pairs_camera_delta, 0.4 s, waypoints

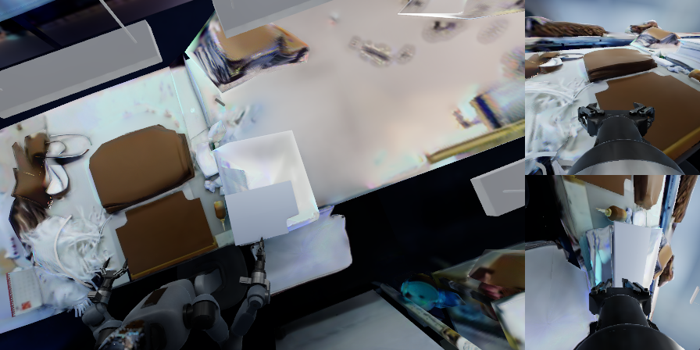R -1 358 1355, 9 -72 69, -15 -70 -70, 26. L -841 484 1450, 4 -76 65, 100 2 -4, 103. Camera 1596, 0 -9 -100

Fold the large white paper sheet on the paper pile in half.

R: position x=+8 y=+33 z=-37 rotation rx=-0.1 ry=+0.0 rz=+0.0 grip=+1
